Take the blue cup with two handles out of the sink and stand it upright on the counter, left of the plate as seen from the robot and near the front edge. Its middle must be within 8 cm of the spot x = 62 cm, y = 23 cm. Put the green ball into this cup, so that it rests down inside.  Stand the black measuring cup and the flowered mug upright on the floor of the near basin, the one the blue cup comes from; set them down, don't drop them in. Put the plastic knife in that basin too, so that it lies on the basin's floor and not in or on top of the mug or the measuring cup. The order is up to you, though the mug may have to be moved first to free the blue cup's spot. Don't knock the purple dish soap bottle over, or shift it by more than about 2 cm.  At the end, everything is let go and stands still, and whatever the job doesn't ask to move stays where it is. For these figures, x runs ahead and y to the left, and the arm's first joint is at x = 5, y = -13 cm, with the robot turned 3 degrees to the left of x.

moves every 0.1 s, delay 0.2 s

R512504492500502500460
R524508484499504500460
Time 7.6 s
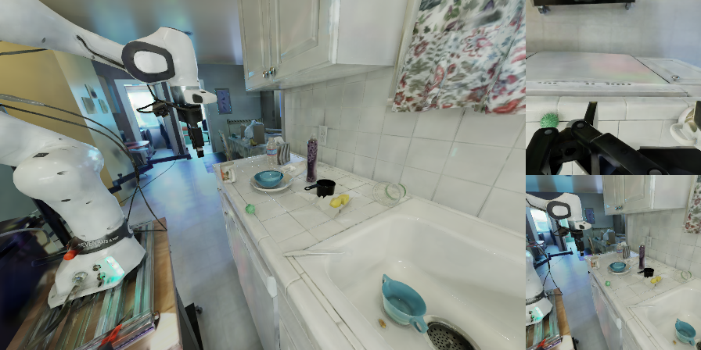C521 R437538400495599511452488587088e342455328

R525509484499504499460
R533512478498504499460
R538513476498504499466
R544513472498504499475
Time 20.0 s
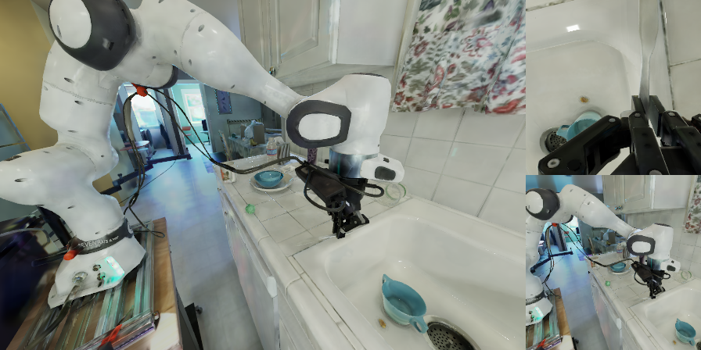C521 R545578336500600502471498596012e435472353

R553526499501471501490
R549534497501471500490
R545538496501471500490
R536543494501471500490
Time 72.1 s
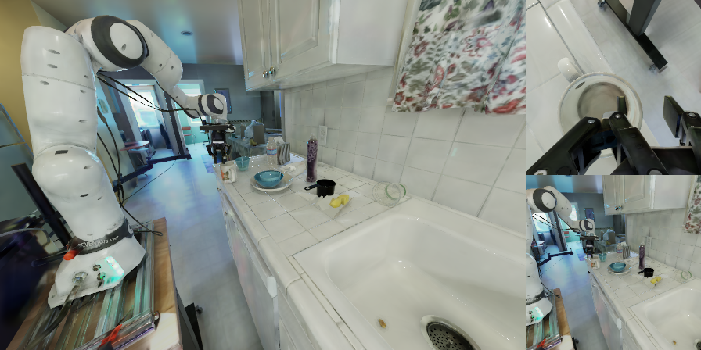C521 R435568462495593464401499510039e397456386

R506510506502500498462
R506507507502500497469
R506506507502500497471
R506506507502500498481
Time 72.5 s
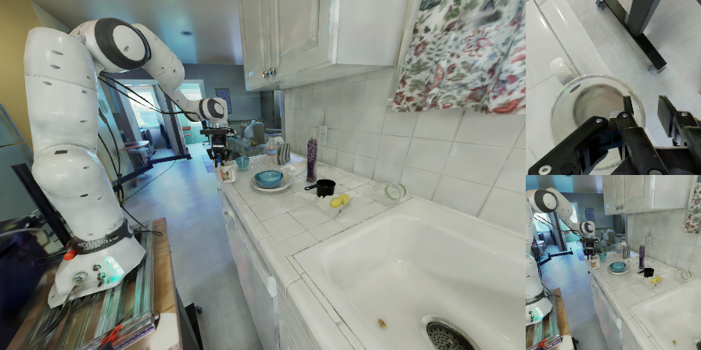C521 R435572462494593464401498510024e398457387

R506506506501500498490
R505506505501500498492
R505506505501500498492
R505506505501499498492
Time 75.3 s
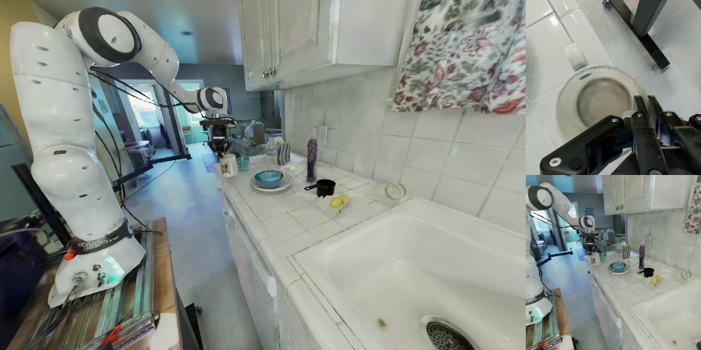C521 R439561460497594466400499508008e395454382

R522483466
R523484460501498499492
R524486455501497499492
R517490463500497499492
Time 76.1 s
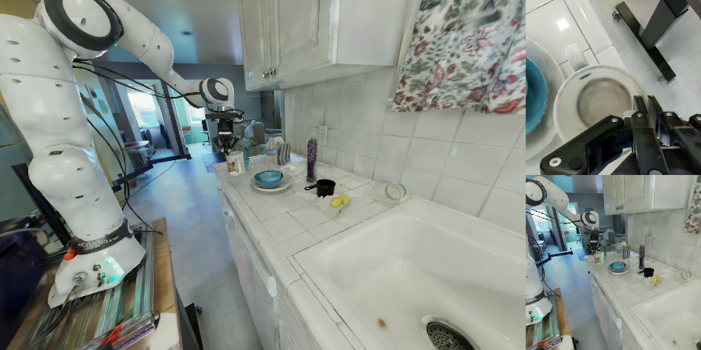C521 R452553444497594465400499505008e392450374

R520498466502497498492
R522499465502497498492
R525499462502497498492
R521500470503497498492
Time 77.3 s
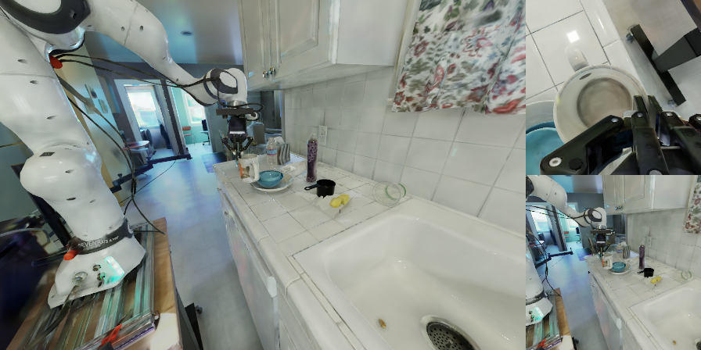C521 R472550412498593464400498498008e389447363

R523504470503497497492
R524505469502496497492
R527505466502495497492
R522505472502496497492
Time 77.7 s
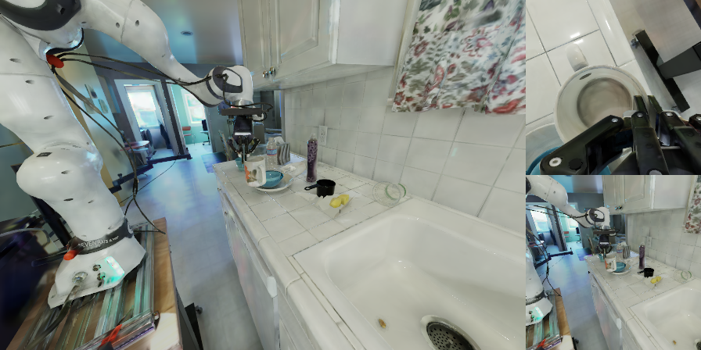C521 R478550403499593464400497497008e389446361

R523506471503496497492
R525507470503496497492
R528507466503496497492
R523507473502497497492
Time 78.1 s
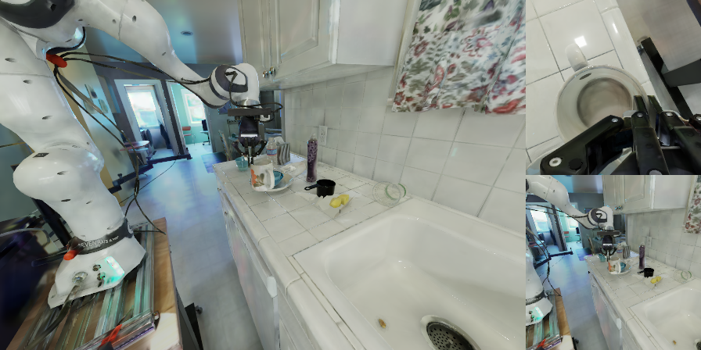C521 R485550394500593464400497494008e390446359

R525508472502497497492
R527509472502496497492
R531511469502495498492
R527511474502496498492
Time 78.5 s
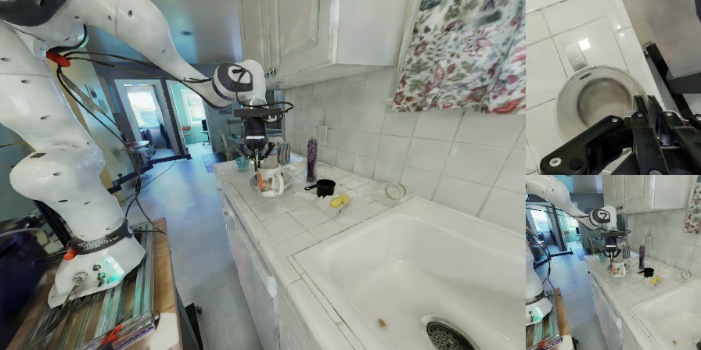C521 R492551383501593464400498492008e391447358

R529511473502496498492
R531511472501496497492
R535510469501496497492
R531509476501497497492
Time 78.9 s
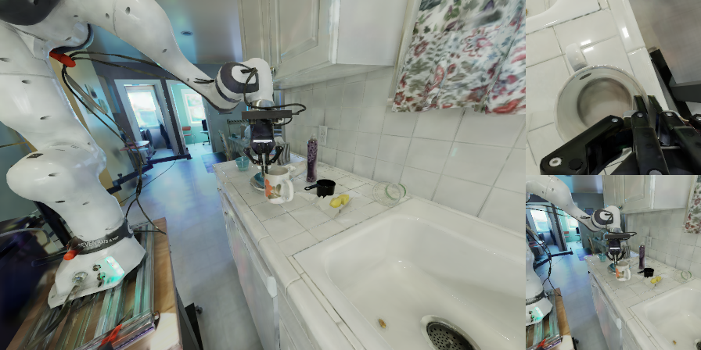C521 R498552374501594465401497489008e393447357

R533509474502497497492
R536509473501496497492
R539510468501496497492
R534509474501497498492
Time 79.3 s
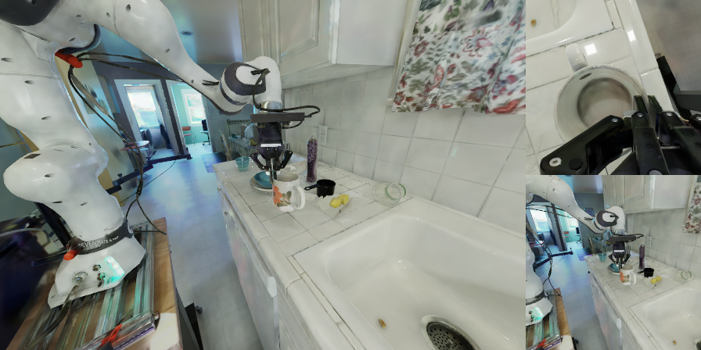C521 R504554365502594465401498487008e396448357

R535510473501497498492
R536511473501496497492
R539512470501496497492
R534511475501497497492
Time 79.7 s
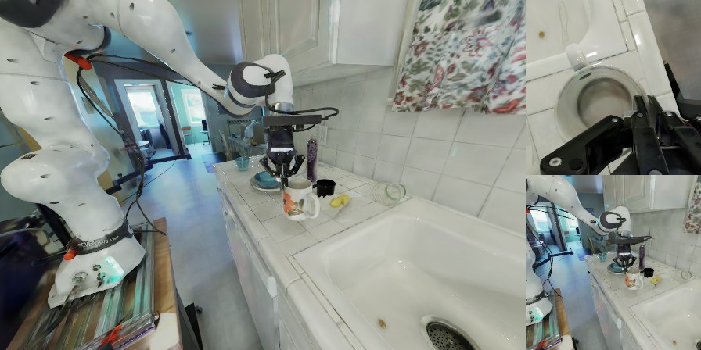C521 R511555355503594465401497485008e400449357

R535512474501497498492
R537513473502496497492
R540515470502496497492
R534514476503497497492
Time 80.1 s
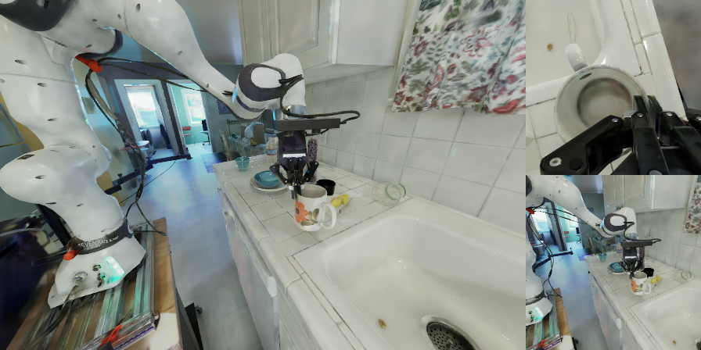C521 R518557345504593464402497482008e405451356

R535516475503498498492
R536518476503497498492
R540519473503497497492
R535518479503498497492
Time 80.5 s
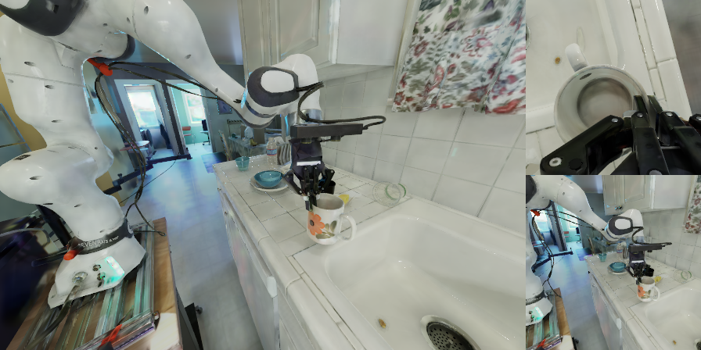C521 R525560336505593464402497479008e411454356

R536521478504498497492
R537523477504498497492
R540525474504497497492
R535522479503498497492
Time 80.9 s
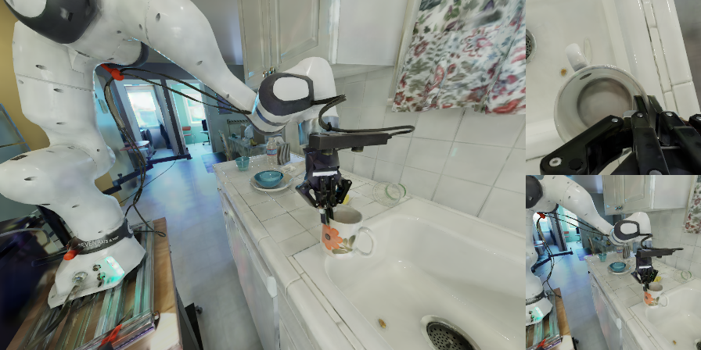C521 R532563328505593464403496477008e418458356

R536526478503498497492
R538529479503497497492
R541532477503497496492
R536528482503498496492
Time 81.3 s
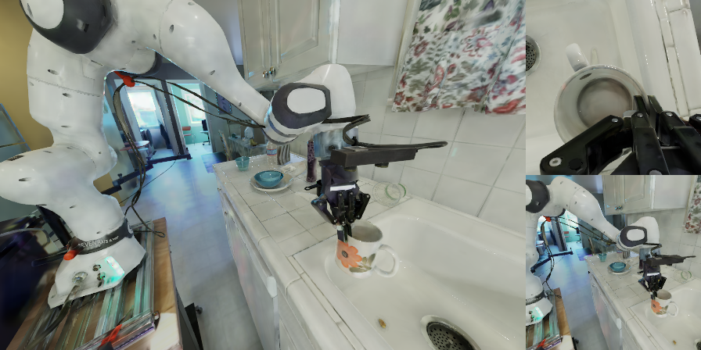C521 R539569320505593464403496475008e425463354

R536531481504498496492
R536533482504497497492
R539536480504497496492
R534532484504498496492
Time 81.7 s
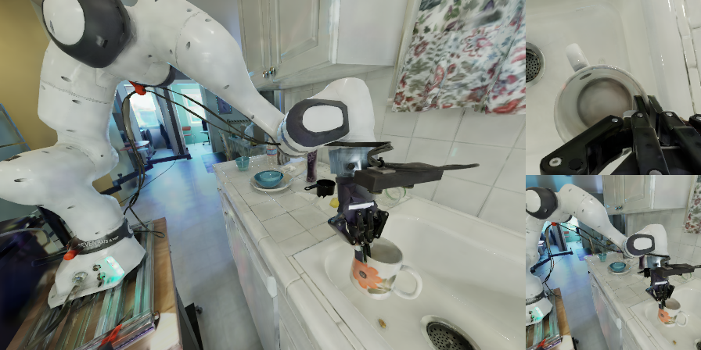C521 R546576313506593464404496472008e433469353

R535535484504498496492
R535538485504498496492
R538541484504497496492
R533535487504498496492
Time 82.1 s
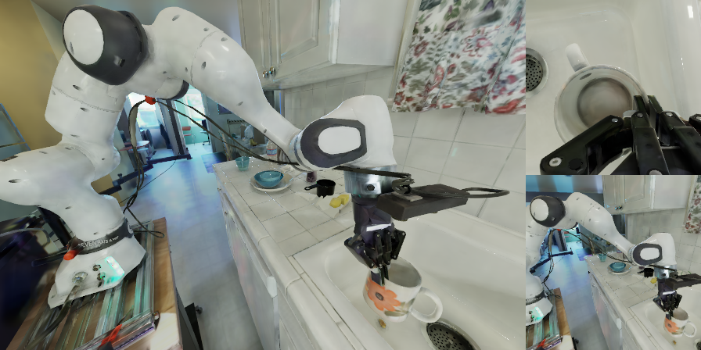C521 R552584307506593464405495470008e439477350

R533538486504498495492
R534541486504498495492
R535545485504497495492
R531538488504498495492
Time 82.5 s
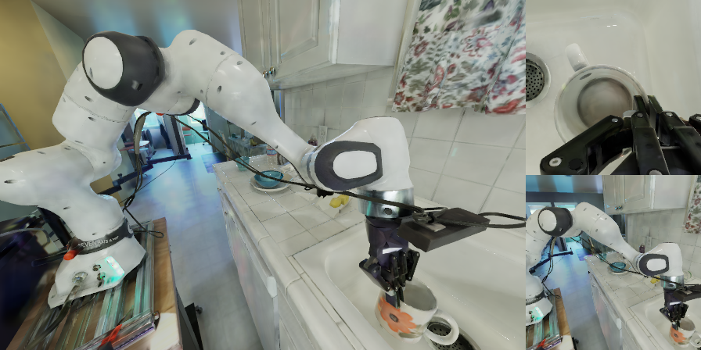C521 R558593302507593464405495468008e445486347

R530542489504498495492
R530544489504498495492
R531546490504498495492
R528541491504498495492
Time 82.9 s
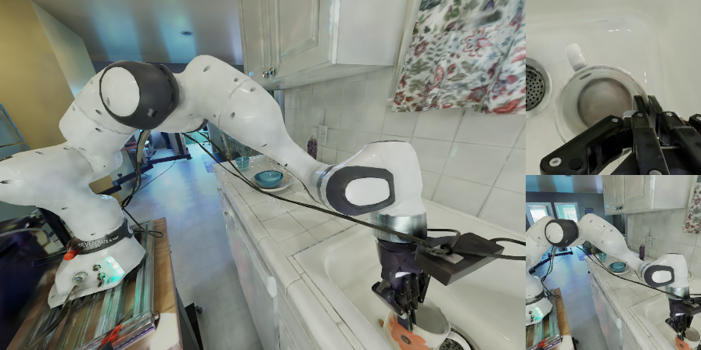C521 R563603298507593465406494466008e450497344

R523540494504499495492
R519536496504499495492
R517532499505499495492
R515528500505500495492
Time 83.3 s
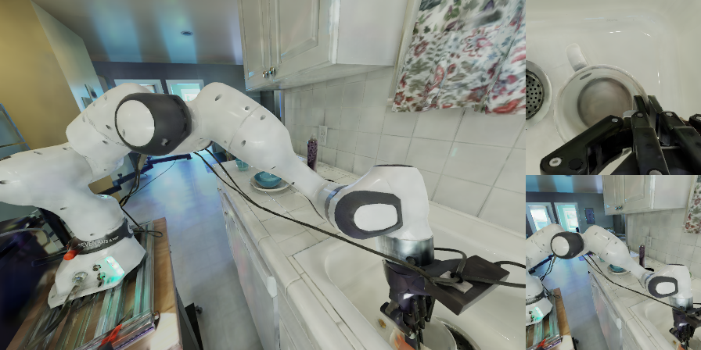C521 R567613295508593464407494464008e453507342

R514524500505500494492
R513521499505500494492
R513519500504500494492
R512518500504500495492
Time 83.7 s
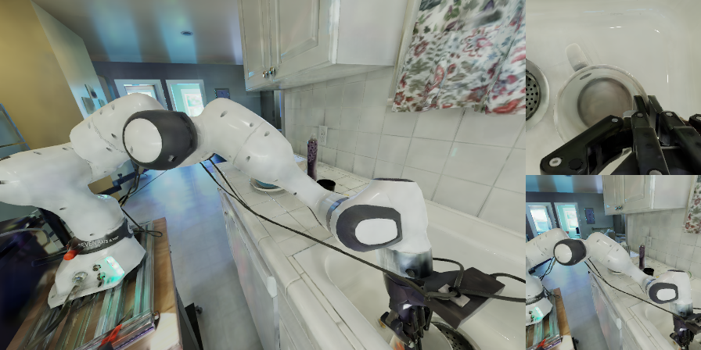C521 R568620295508593465407494463008e454513341

R511518500504500495492
R511518500505501495492
R510516499505501495492
R509515499505501495492
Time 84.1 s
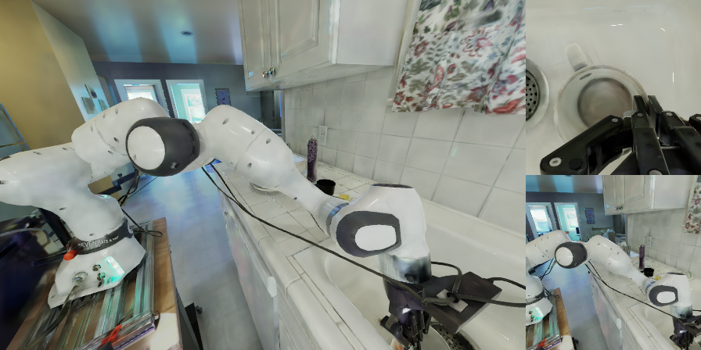C521 R568623295509593465408494462008e455516341

R508514500505501496492
R507514501505501496492
R506514501505501496492
R506514501505501496492
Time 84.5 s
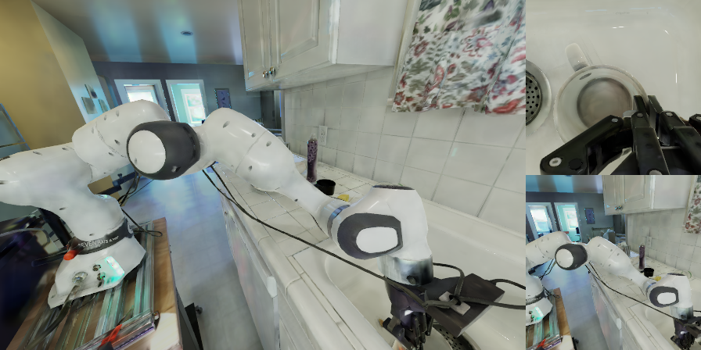C521 R569623294509593465407495462008e455518340

R505513501504500497492
R503512501503500498492
R501511502
R499511503
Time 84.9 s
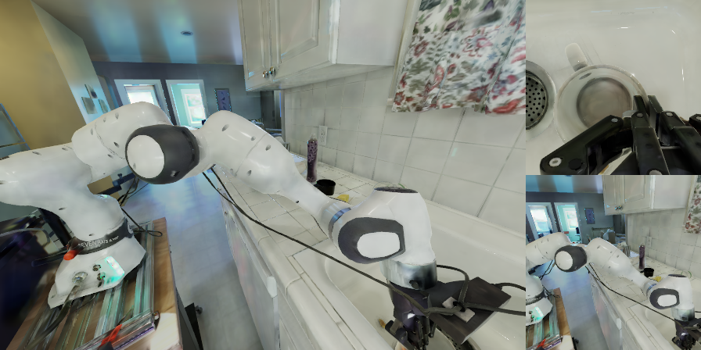C521 R571624294512594467407499463008e455519339

R498511503
R498511503
R498511503
R498511503501500500526
R498511503501500500526
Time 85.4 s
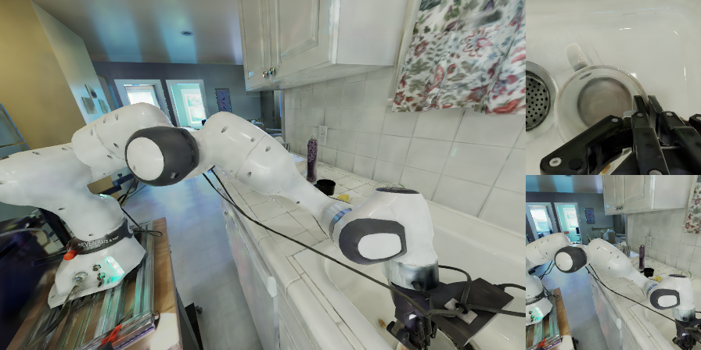C521 R571624294512594468407499463008e455520339

R498511503501500500525
R499506501500499499517
R501499500500500499508
R501494499
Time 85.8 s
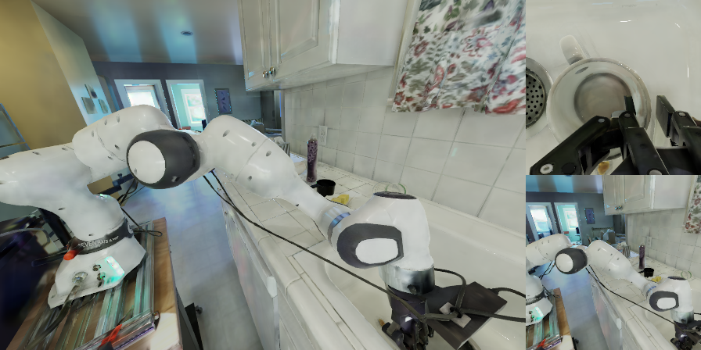C521 R571627295512594469407499463030e455521339

R500493499
R499494500
R498495500
R497496501
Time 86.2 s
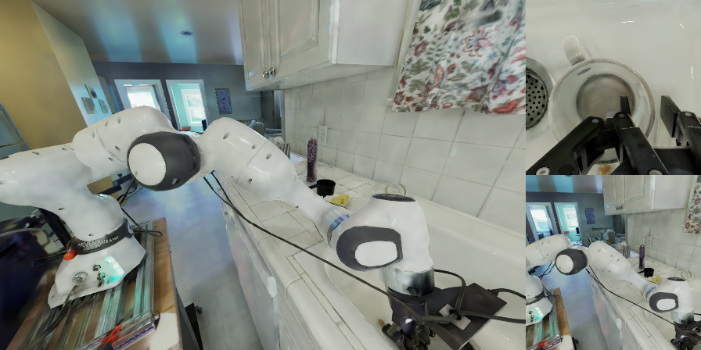C521 R571627295513594469407501463034e455521338

R497498501
R496499501
R495485501
R495470501
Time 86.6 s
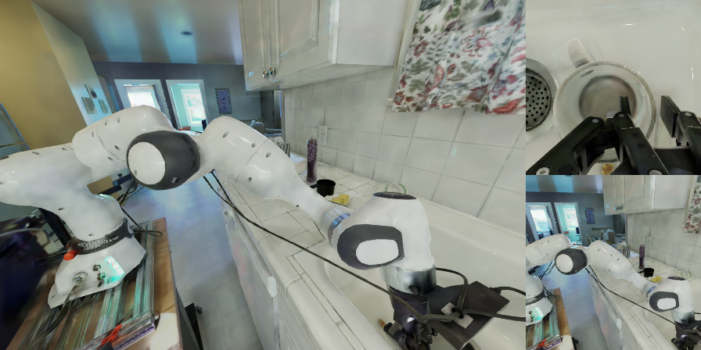C521 R572626295514594469407501463034e455520338

R493451505502506502500
R490438511505512503500
R481438525508519504506
R475443538509524504506
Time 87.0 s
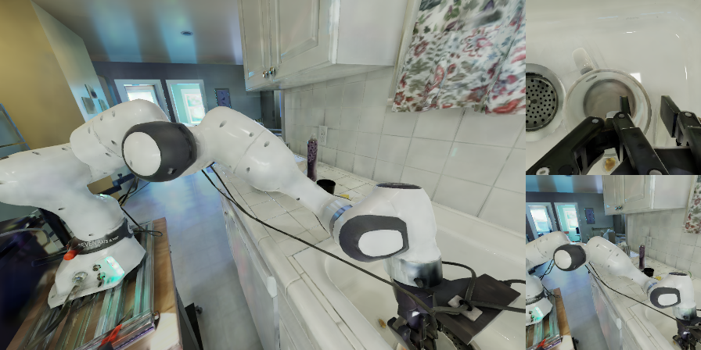C521 R572618294513594469406502465034e454516339

R469455549509526503505
R466463555509527503500
R464468556510528502500
R464468555510528502500
